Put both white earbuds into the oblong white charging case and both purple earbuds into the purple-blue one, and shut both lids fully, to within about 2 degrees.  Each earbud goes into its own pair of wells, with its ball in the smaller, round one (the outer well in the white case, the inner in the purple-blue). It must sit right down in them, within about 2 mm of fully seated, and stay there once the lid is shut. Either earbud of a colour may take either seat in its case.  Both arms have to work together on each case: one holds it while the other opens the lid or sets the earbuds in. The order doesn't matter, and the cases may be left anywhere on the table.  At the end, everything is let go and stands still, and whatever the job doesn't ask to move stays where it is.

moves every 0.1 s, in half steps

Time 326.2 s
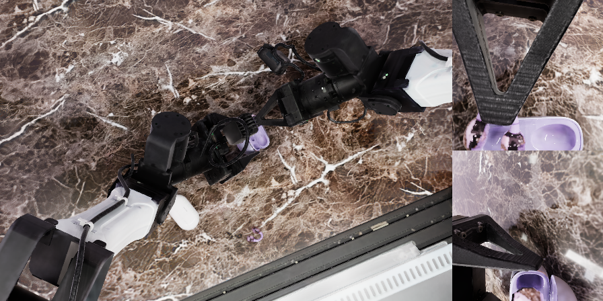C579 R512679298422558478551580532003 L509686292577549540545501411065

R497512503494504498500
R497512503
R497514503
R497514503
R497514503
R497514503
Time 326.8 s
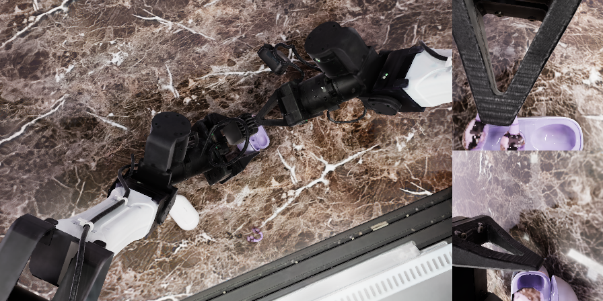C579 R512680298422558478551580530003 L509686292577549540545501411065

R497512503
R497508503
R497502503
R497496503
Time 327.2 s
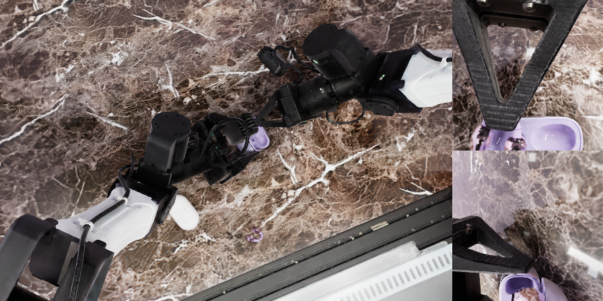C579 R512681298422559478552580529003 L509686292577549540545501411065

R497496503
R497496503
R497498503
R497498503
R497498503
R497498501
R499498502
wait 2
R497498501
R496498499499500504500
R494502498499500502500
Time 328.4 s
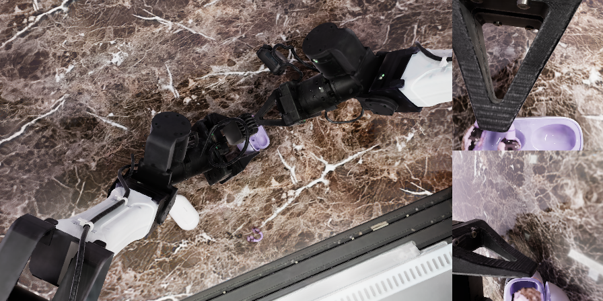C579 R512681299421558479552581529003 L509686292577549540545501411065

R495508496
R495510491499500497500
R495508491
R493504491
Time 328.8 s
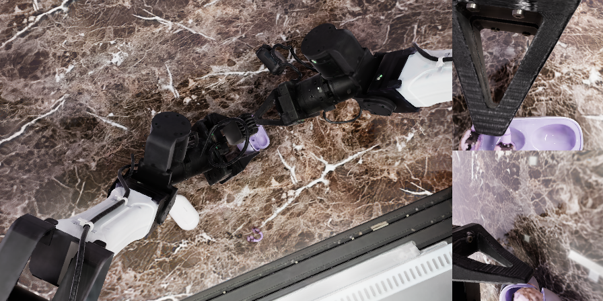C579 R511682299421558479552580529003 L509686292577549540545501411065

R494502489
R494504487
R494504487
R495504485
R495504485
R495504485
R496504488
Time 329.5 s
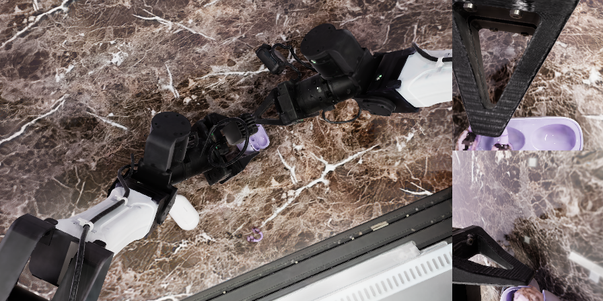C579 R511682299421558480553580528003 L508686292577549540545501411065

R496504488
R496504488
R496504488
R498504488
R498504488
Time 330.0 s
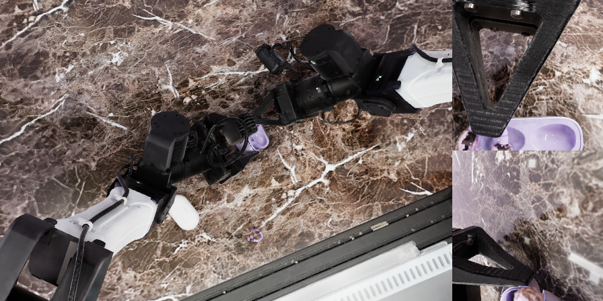C579 R511682299421559481553580528003 L508686292578549540545501411065

R498502488
R498502488
R498502488
R498504488
R498504488
R500502494
R502500501499500502500
R502498501
R508500497498498499500
R513500494497496497500
R514498497497496497500
R514496497496494499500
R513494499498496499500
R511494500
R511494500
R511494500
R511494500
R511494500
R511494500
R511494500
R509492499
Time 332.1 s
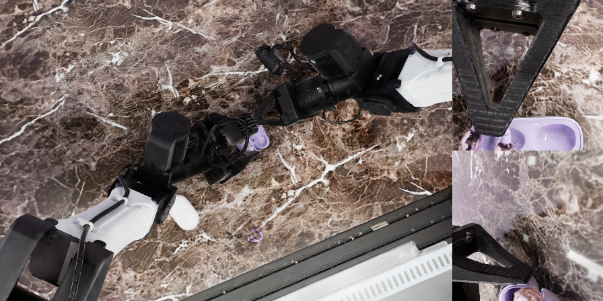C579 R511682299422559479552580529003 L509686292577549540545501411065

R506492500
R506492502
R502492505 L495500502
R498492506 L495500502
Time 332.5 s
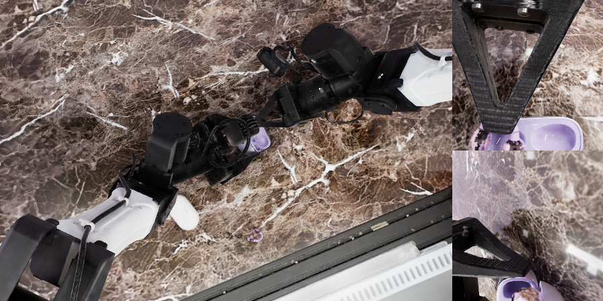C579 R512682298423560477553580528003 L509686292578549540545501411065

R496492505 L495500502
R498496506 L495500502
R498498506 L495500502
R498498506 L497500503
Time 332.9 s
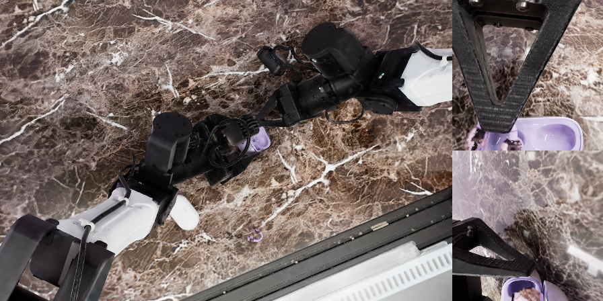C579 R512681298423559477553580528003 L509686292578549540545501411065

R499498504 L497500501
L497500501
hold
R501504503
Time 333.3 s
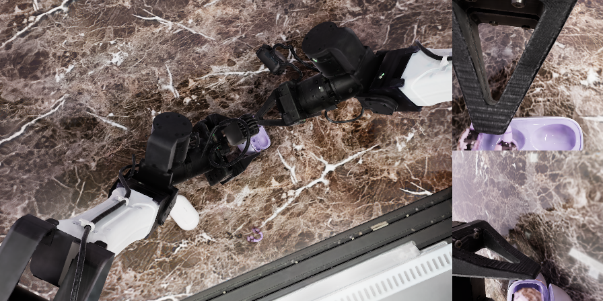C579 R512680299422558478552581529003 L509686292578549540545501411065

R502504501
R502504501
R502504501
R502504501
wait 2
R498500499499500502500
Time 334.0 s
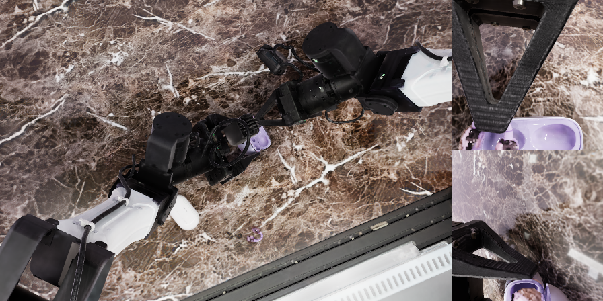C579 R512681299422559478552580529003 L509686292578549540545501411065

R494498498500500504500
R493502497
R493506495500500500500
R491510494
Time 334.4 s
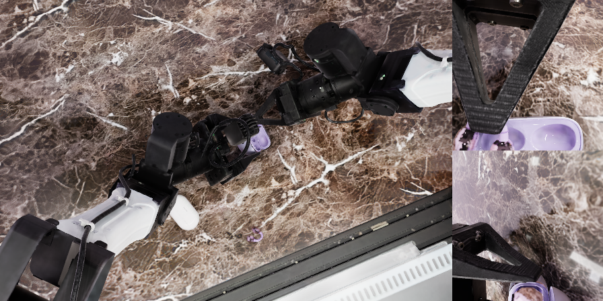C579 R511680299421557479551581529003 L509686292578549540545501411065

R490514492
R490514492
R489514489
R490514487
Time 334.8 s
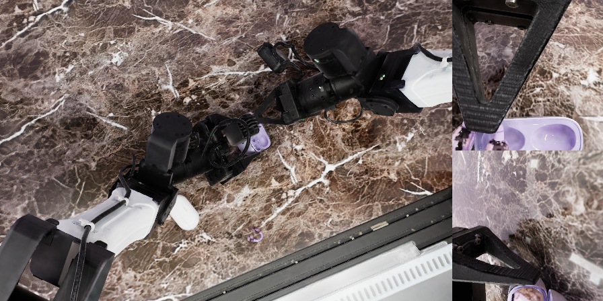C579 R511680299421557480551581529003 L509686292578549540545501411065

R490514487
R492514488
R494516489
R494516489
R494514489
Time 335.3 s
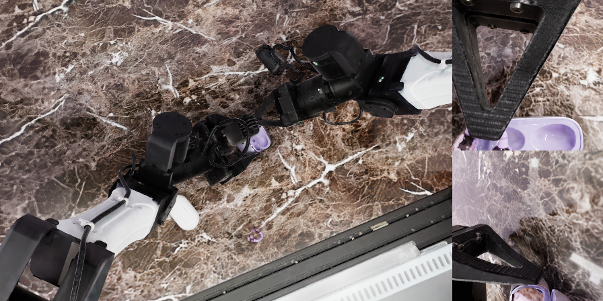C579 R511681299421557480551581529003 L509686292578549539545501411065

R496514494
R496512494
R498512495
R500510494
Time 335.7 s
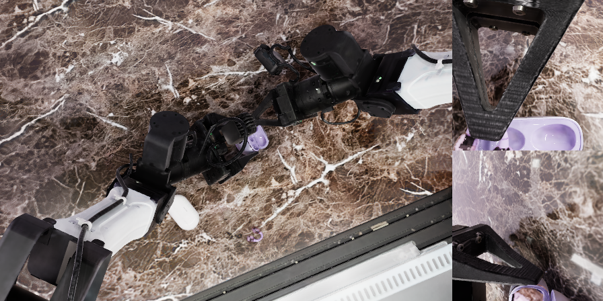C579 R510681299420557480551581529003 L508686292578549539545500411065

R503510493
R503510493
R503510493
R503510493
R503510493
R503510493
R503510493
R505502498498498499500
R506494502499500502500
R518496503497498497500
R528496500496498494500
R532496500495496491500
R534492501495496491500
R533486504496496494500
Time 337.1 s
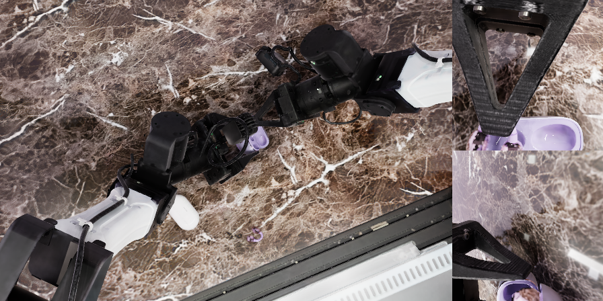C579 R512682299422559479553580528003 L508686292577549540545502411065

R521480506500498500500
R510476508
R506476507502500505500
R504478506
R503480508
R503480508
R504482506501500503500
R504482506
R504482506
R504482506
R504480506
R504482506
R504482506
